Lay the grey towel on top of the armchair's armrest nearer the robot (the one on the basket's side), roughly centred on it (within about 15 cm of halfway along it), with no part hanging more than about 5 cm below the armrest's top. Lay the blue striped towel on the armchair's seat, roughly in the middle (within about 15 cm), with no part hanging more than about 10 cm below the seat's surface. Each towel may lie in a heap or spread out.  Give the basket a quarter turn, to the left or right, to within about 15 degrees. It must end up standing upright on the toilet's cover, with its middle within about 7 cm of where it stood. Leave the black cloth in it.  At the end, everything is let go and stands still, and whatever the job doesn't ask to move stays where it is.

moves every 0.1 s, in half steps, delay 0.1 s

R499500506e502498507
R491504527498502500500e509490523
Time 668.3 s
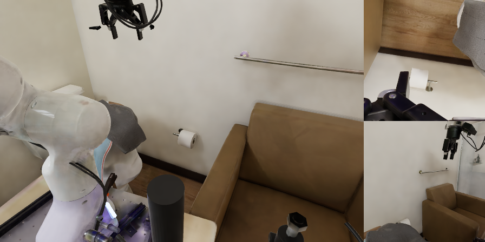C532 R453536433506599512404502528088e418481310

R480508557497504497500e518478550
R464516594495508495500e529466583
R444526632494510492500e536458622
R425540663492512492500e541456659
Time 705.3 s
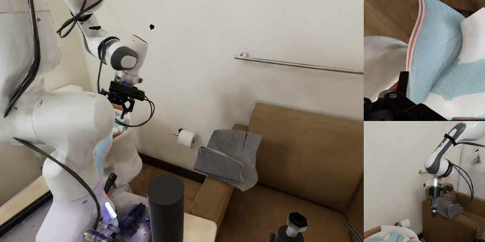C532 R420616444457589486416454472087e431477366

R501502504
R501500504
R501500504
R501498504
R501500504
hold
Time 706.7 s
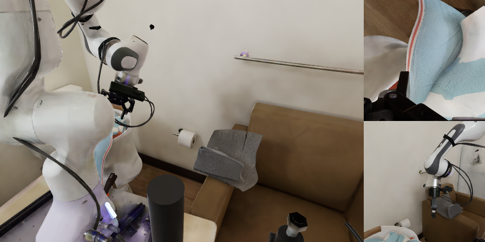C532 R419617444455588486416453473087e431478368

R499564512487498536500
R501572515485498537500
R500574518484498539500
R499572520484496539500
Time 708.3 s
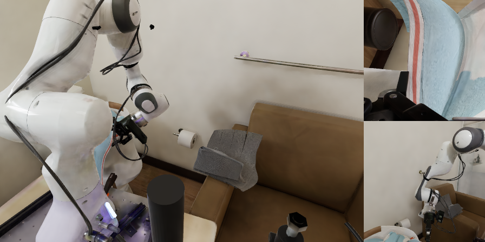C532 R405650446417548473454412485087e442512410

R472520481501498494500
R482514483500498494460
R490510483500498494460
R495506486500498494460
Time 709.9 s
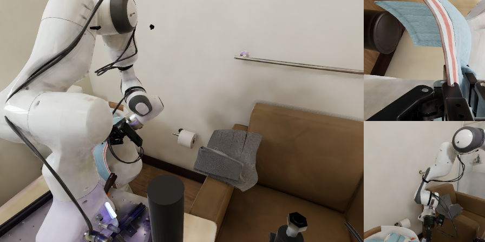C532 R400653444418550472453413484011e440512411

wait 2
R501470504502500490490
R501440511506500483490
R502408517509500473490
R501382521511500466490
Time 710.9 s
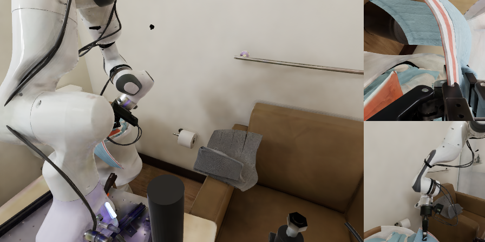C532 R399635449431568477436427477011e431494395

R512370511509502465490
R511370513509502465490
R512370517509502463490
R509370521511502464490
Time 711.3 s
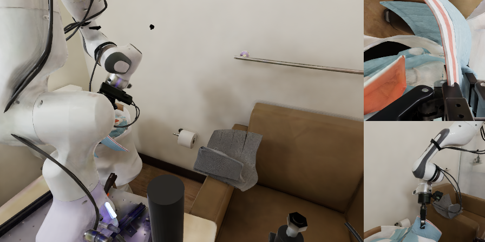C532 R400617452444581481424441473011e428482378

R509358529512502460490
R510348535514502458490
R508338543515504456490
R506332551515504456490
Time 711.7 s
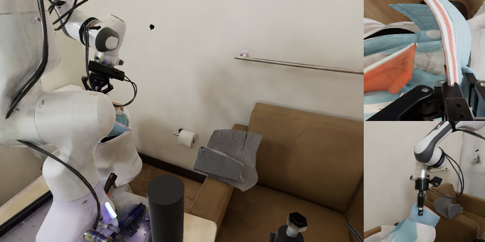C532 R400599456461591486414459469011e427476363

R505328553513504458490
R507328553513504458490
R521328548510506459490
R533328543510508461490
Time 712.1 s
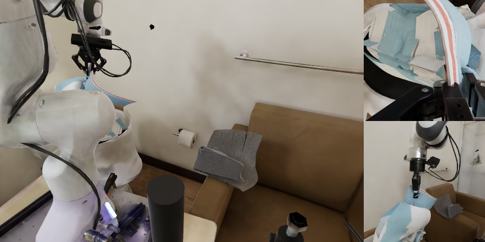C532 R400576462481598494408481467011e427474351

R556334524508510467490
R574338510507514473490
R596352487502516482490
R614364473501518488490
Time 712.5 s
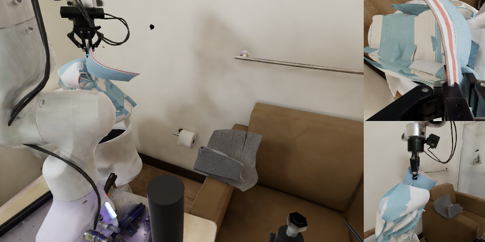C532 R406555464496600500405496468011e428474345

R617388467500518492490
R613410468500514494490
R600426471500510494490
R599440473500506494490
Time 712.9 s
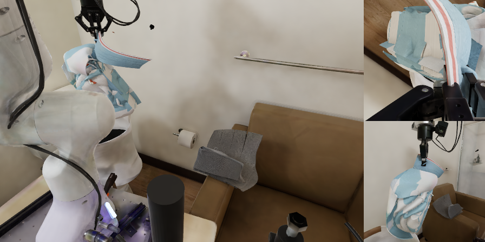C532 R420541458498600500403498476011e430474338

R601446474499504496490
R603452474499504496490
R608458473
R608464471
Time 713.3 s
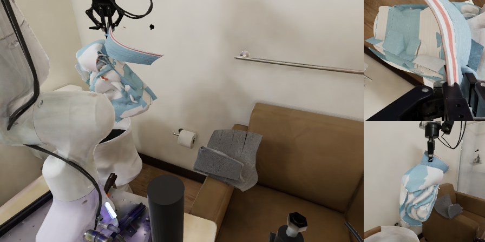C532 R433536454498600500402498479011e431474333

R606468471
R607472469
R601476467
R592476469
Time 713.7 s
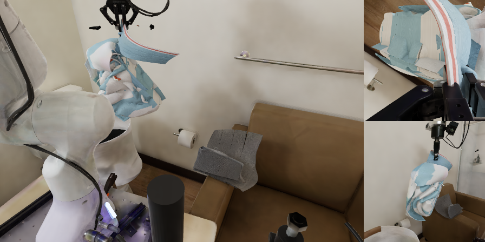C532 R446535449498600500402498479011e432475330

R579476474
R569476480
R560476484500500494490
R553476484500500494490
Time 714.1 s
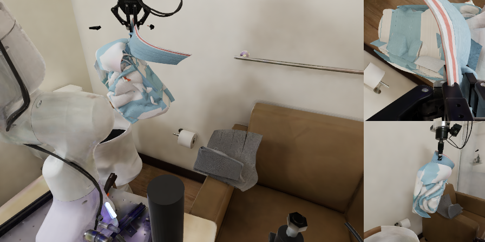C532 R456535446498600500402498479011e432475328

R547476487
R544476488
R542476488
R542476488
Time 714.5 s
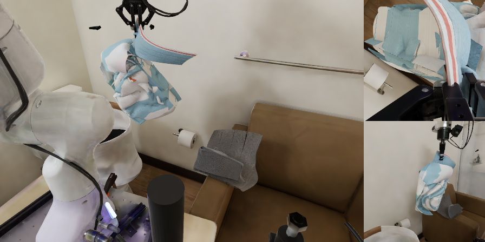C532 R460534445498600501402498479011e432475328

R542476488
R538476489
R533476492
R529476493
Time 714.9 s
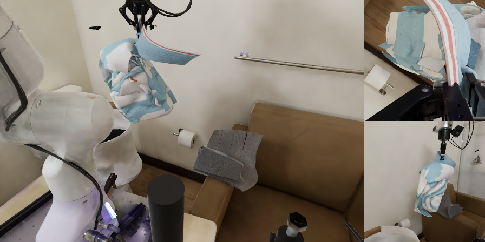C532 R462534444498600501402498479011e433475327

R526478494
R524478494
R524478494
R520478495
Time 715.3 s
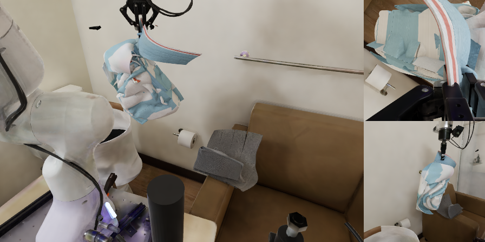C532 R463534444499600501402499479011e433475327

R515480499
R507486504
R503492505
R500500506
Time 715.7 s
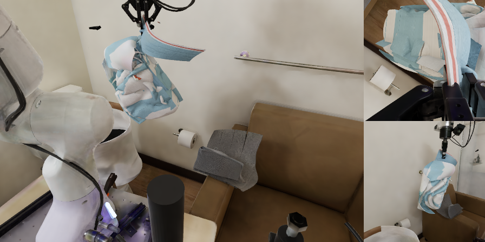C532 R465531443500600501402500479011e432475327

R500502506
R499504506
R499504504
R499502504
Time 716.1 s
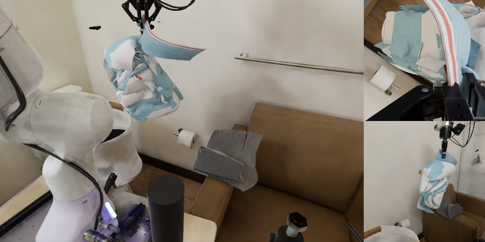C532 R466531443500600500402500479011e432475327

hold
hold
hold
hold
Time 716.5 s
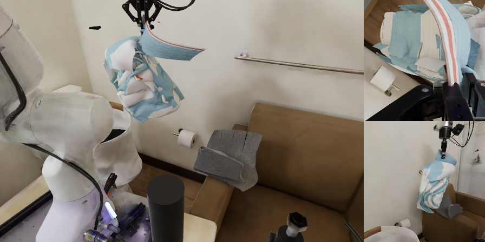C532 R465532443500600500402500479011e432475328

hold
hold
hold
hold
